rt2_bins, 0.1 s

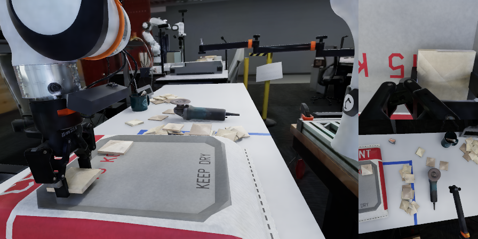R 584 207 88, -2 2 -100, -8 100 2, 68. Camera 307 488 310, 22 -92 -31, -97 -22 -6

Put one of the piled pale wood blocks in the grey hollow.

0 128 128 128 128 129 128 116
